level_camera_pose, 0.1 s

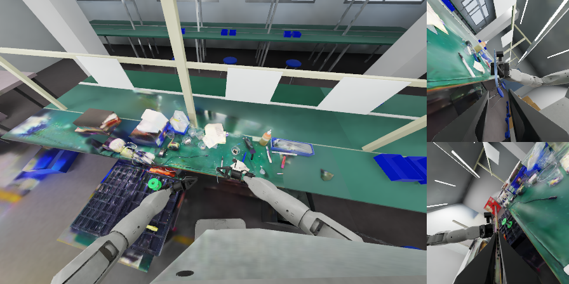R 29 768 297, -96 -4 29, 13 84 53, 6. L -119 787 237, 93 -15 33, 7 -82 -56, 36. Base. Camera 896, -1 83 56, 100 1 0
R507692324404496529513584553006 L470697309593485533507418444036 B500500500

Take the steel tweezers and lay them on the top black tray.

R503691322404485524501583556000 L473696311593486534508418443037
